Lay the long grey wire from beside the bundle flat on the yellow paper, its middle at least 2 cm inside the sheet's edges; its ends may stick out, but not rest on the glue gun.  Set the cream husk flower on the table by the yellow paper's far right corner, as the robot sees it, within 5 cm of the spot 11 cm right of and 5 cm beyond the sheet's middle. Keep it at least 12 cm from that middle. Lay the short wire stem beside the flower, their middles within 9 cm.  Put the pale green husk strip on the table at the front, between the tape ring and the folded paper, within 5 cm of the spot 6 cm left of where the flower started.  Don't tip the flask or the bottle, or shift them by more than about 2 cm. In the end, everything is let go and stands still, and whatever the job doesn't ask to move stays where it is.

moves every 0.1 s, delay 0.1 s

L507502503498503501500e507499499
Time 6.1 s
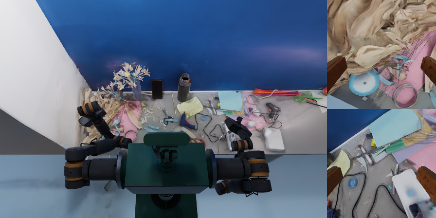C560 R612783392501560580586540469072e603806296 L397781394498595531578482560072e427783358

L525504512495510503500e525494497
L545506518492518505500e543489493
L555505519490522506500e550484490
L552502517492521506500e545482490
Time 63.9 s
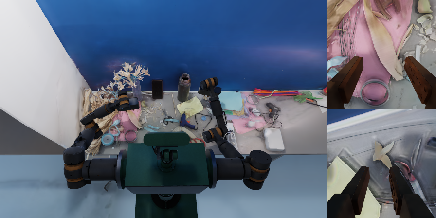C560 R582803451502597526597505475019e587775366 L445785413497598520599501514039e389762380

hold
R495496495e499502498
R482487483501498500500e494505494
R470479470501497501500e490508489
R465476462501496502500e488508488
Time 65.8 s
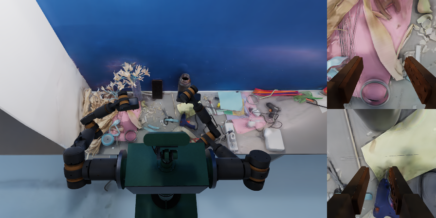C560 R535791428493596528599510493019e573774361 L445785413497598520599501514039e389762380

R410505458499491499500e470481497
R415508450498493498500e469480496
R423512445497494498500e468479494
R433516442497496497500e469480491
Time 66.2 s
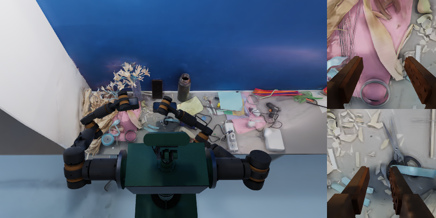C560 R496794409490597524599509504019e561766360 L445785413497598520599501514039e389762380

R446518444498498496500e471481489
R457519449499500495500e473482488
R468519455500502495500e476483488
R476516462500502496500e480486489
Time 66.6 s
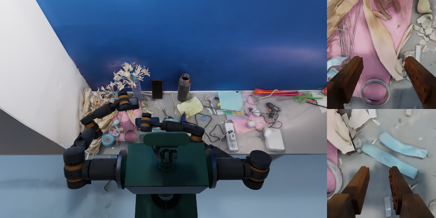C560 R473802386495598520600504505019e548758356 L445785413497598520599501514039e389762380

R483513471500502497500e484489490
R489510480501502498500e489492493
R494506489e494496496
R499502497e497499498
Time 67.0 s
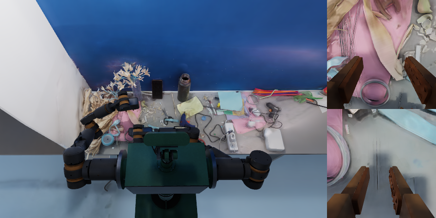C560 R466807375499598521600500502019e542753353 L445785413497598520599501514039e389762380

hold
hold
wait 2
R499508498e499500499
R497523495e501502500
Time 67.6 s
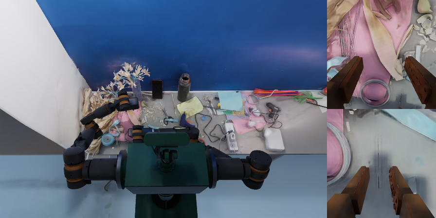C560 R466808374499598521600500502019e542753352 L445785413497598520599501514039e389762380

R499526496e501502500
R502513499e501501500
R501502500
hold
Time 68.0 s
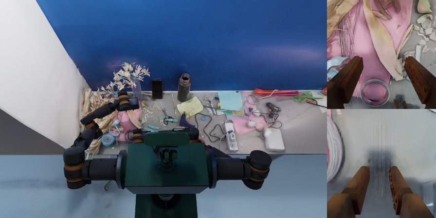C560 R465815372499598521600500503019e542754352 L445785413497598520599501514039e389762380

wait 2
R500501500
R501502500
R501502500
R501502500e499507494
R501502500e499508492
R500503498
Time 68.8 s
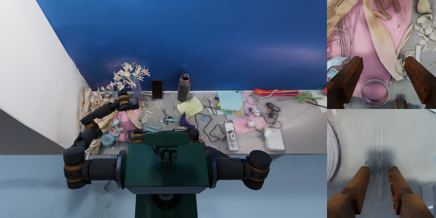C560 R465816373499598521600500502019e542755351 L445785413497598520599501514039e389762380

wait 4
R500501500
R500502500
hold
hold
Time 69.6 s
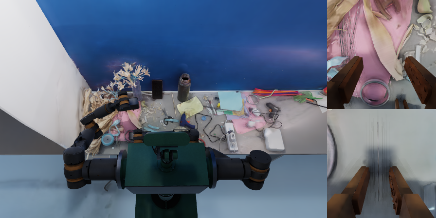C560 R466817372499598521600500502019e542757350 L445785413497598520599501514039e389762380

hold
hold
R500500500500500500482
R500500501500500500482
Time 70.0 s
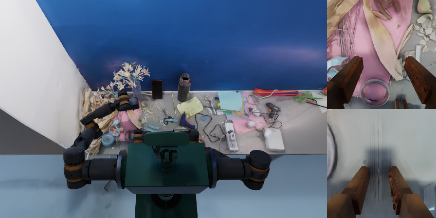C560 R465817372499598521600500503014e542757350 L445785413497598520599501514039e389762380

R500501501500500500492
hold
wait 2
R500494500
R501488500
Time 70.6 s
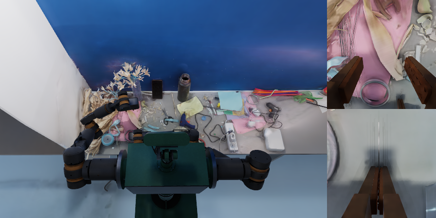C560 R465817372499598521600500503000e542756350 L445785413497598520599501514039e389762380

R500486500
R500488500
R502489502e499502498
R504489504e501504498
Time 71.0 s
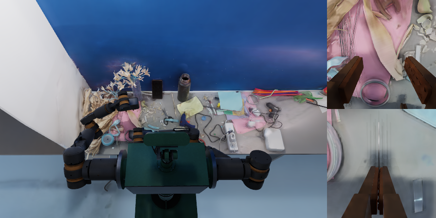C560 R467812374500598521600500502000e543755352 L445785413497598520599501514039e389762380

R505489503
R505488503
R505488504
R503491504
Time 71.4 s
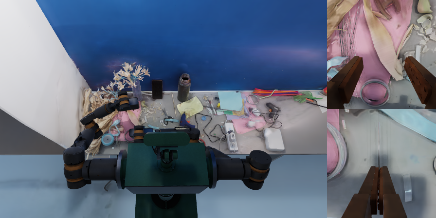C560 R468806374499598521600500502000e543755352 L445785413497598520599501514039e389762380

R501497502e498503496
Re498505494
hold
hold
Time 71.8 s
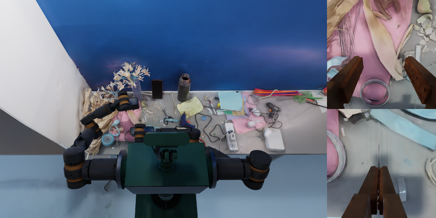C560 R469805375500598521600500502000e544756352 L445785413497598520599501514039e389762380

hold
R502498503e501501501
R507494511500498500500e505504503
R514489521500495501500e511508506
R522484531500495502500e516512509
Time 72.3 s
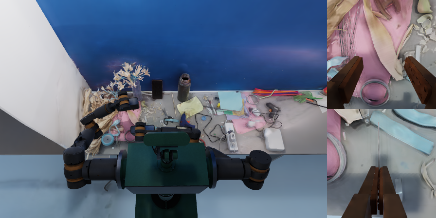C560 R471802378499598521600500505000e545757353 L445785413497598520599501514039e389762380

R533482541501496503500e521515510
R544481549501496503500e525518510
R558482554501498502500e527518510
R571484555502501501500e529520508
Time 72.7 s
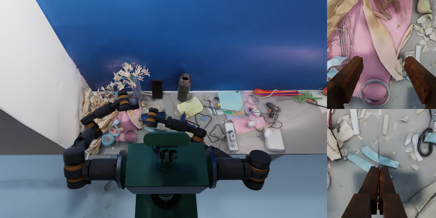C560 R488794397494597523599503513001e554764356 L445785413497598520599501514039e389762380

R583488552501503500500e530521506
R592493545500505500500e531520505
R595498535500506500500e530520502
R595502525499507499500e527518500
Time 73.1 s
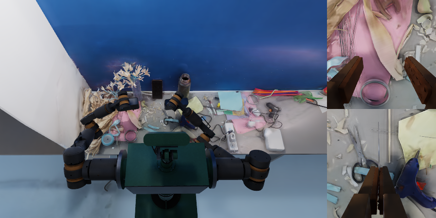C560 R525789418496597525600502509001e567772359 L445785413497598520599501514039e389762380

R586505513497507499500e523515500
R572506505497506499500e519512499
R554506501498505499500e515509499
R531504499498504500500e508505499
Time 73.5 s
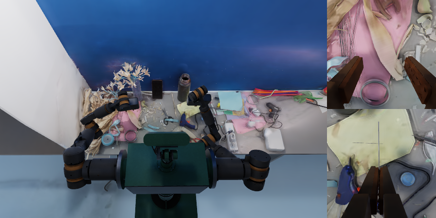C560 R560791423500598522600500500001e576778359 L445785413497598520599501514039e389762380

R511501500e503501500
hold
hold
hold
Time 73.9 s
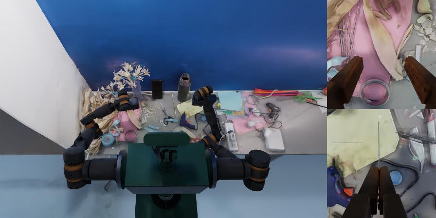C560 R566792423501598520600500497001e579779359 L445785413497598520599501514039e389762380

hold
R500505507501499499500e504500501
R501516526501498499500e512498507
R506530543500498498500e522495513
R514541551e529492516
R521546548499501500500e530492515
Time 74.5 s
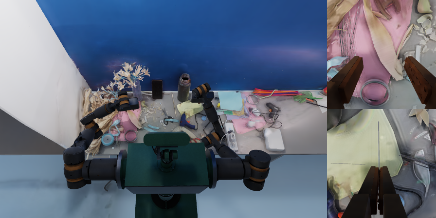C560 R567801436501598522600499500001e584778362 L445785413497598520599501514039e389762380

R525541538499503501500e526492512
R520526522e516494508
R509510507e506498503
R502501501
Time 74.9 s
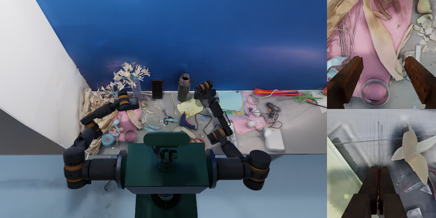C560 R576816450501598521600499497001e594776366 L445785413497598520599501514039e389762380

hold
hold
hold
R500500500500501500514
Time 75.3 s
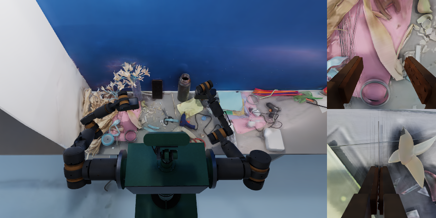C560 R576816450501598521600499497001e594775366 L445785413497598520599501514039e389762380

R500500500500500500509
hold
hold
hold
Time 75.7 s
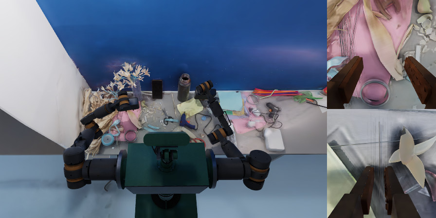C560 R576816450501598521600499497010e594775366 L445785413497598520599501514039e389762380

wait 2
R500494500
R500488499
R500486499
R500488499
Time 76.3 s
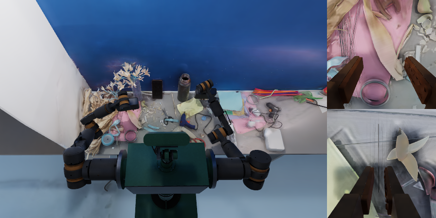C560 R576813450502598521600499497010e594775367 L445785413497598520599501514039e389762380

R499489497500500500520e509496504
R499489495500500500520e511497503
R501488495500500500511
R500488494
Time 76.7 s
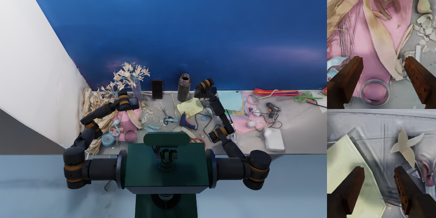C560 R575808448501598520600499498029e596773368 L445785413497598520599501514039e389762380

R499488494
R499488494
R499491496
R500497498e506499501
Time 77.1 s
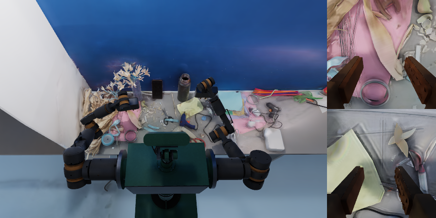C560 R575803446501598520600499498029e596773369 L445785413497598520599501514039e389762380

Re506499501
hold
hold
hold
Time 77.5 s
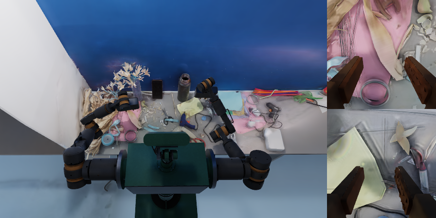C560 R574802445501598520600500498029e598773369 L445785413497598520599501514039e389762380

hold
hold
L503502504500498500500e503501500
L512509514501493499500e513504500
L520516524503488499500e524508499
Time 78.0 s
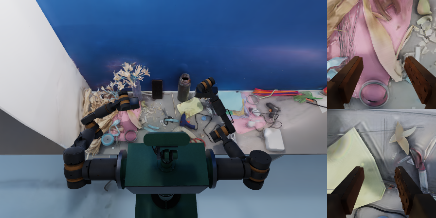C560 R574802445501598520600500498029e598773369 L446786415496598521599500517039e391763380

L526522531505484501500e534510498
L529527533505483502500e541510496
L528528531506484503500e543509494
L525525527507485504500e542507493
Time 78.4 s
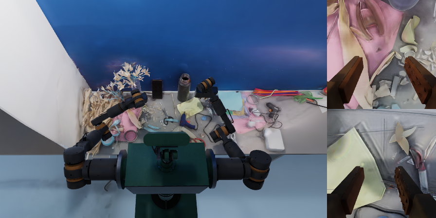C560 R574802445501598520600500498029e598773369 L457796429488595527592500540039e405766378

L521521521506488504500e537505493
L516516514505492504500e529503494
L510509507503495503500e518501496
L504503502e507501498
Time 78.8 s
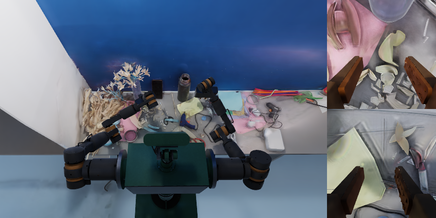C560 R574802445501598520600500498029e598773369 L464804437478592533584501555039e419768376

hold
hold
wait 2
L502500501501501499500e502503497
L506500506502502498500e510508492
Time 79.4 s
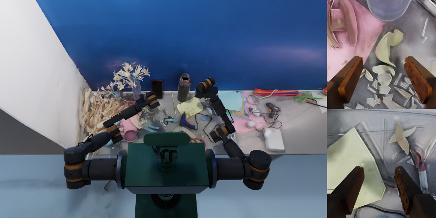C560 R574802445501598520600500498029e598773369 L465805438477591534583501556039e422769375

L510501510502502497500e520512485
L510504510502502496500e527516478
L505509508501502497500e531518473
L499515504e533516470
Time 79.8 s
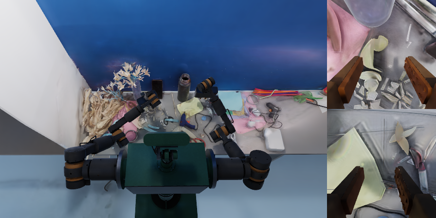C560 R574802445501598520600500498029e598773369 L468805443482591538585495552039e430774368

L494520498498500501500e533513469
L492522492497501503500e529510472
L492520490496501503500e522506477
L495514492497500502500e514503486
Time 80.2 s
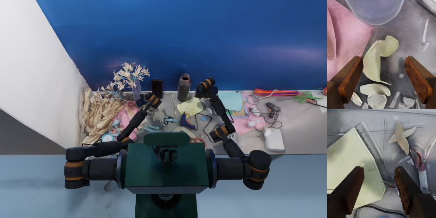C560 R574802445501598520600500498029e598773369 L464813442479591537586499551039e442779356

L499506497e505501495
hold
hold
hold
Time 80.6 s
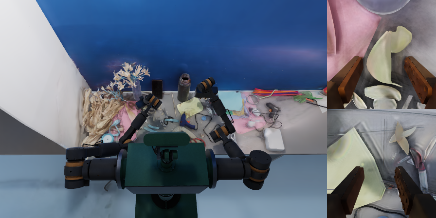C560 R574802445501598520600500498029e598773369 L464815441478591535586501551039e445780353

hold
L500500500500500500460
L500500500500500500460
L500500500500500500470
L500500500500500500481
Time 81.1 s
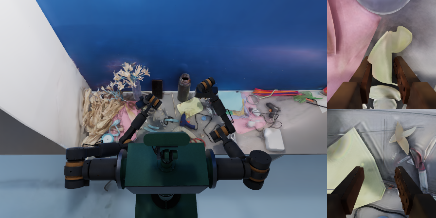C560 R574802445501598520600500498029e598773369 L464815441478591535586501551018e445780353

L500500500500500499482
L500500500500500500482
L500494497
L501489494
L501488494
L501489494
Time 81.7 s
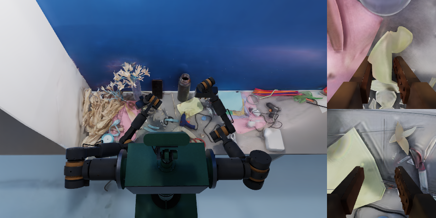C560 R574802445501598520600500498029e598773369 L464812440478591535586501551018e446780353

L502488494
L502488494
L501488494
L501489494
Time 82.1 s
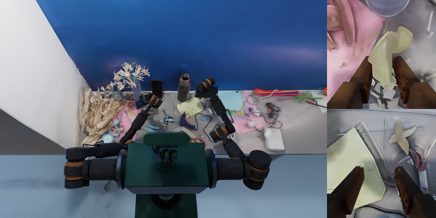C560 R574802445501598520600500498029e598773369 L464807437478591535586501551018e447779352

L501494497
hold
hold
hold
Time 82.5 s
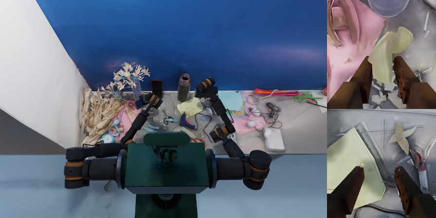C560 R574802445501598520600500498029e598773369 L464805436478591535586501551018e448779352

L500500499499501500490e499501499
L499500495499505500490e497504497
L499500490499509500490e494510493
L500501484498513500490e491513491
L500502479498518500490e488516488
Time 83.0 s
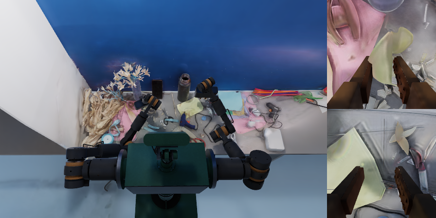C560 R574802445501598520600500498029e598773369 L465804433482592536591501542018e446782350

L500503474498522500490e486519485
L501503468498524500490e485520483
L502503463498527501490e484520481
L503503458498530500490e483520478
